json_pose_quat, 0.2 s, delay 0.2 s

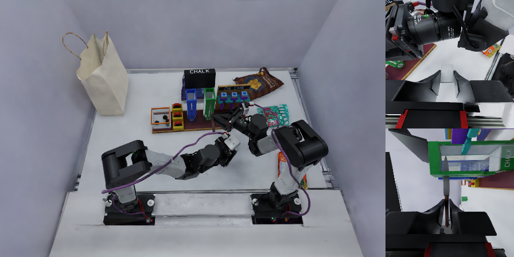R 332 -56 173, 64 77 -1, -1 0 -100, 12. L 193 -122 126, 56 -78 -29, -81 -59 1, 32. Camera -171 40 954, 49 0 -87, -1 -100 0
{"right": {"position": [0.332, -0.056, 0.173], "rotation": [0.663, -0.668, 0.243, -0.236], "gripper": 0.012}, "left": {"position": [0.193, -0.122, 0.126], "rotation": [0.275, 0.716, -0.361, 0.530], "gripper": 0.032}}

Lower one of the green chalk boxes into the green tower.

{"right": {"gripper": 0.000}, "left": {"position": [0.224, -0.065, 0.213], "rotation": [0.230, 0.759, -0.243, 0.558], "gripper": 0.018}}
